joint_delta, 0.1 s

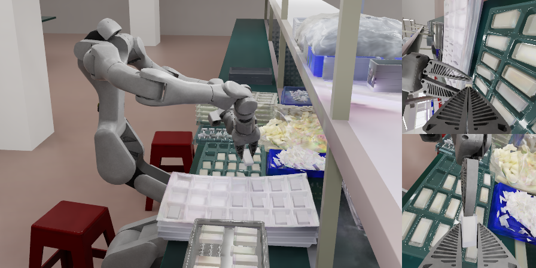R joints 0 -55 -98 -97 30 -10 55, 534 -60 104, 5 56 -83, 95 24 22, 34. L joints 63 51 33 -102 35 -37 -31, 522 -23 111, 33 -81 -48, -18 44 -88, 0. Camera 523 -1769 808, -9 93 -34, 100 10 0

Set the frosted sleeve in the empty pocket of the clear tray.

R500500500500500500500490 L509521487487485496499500
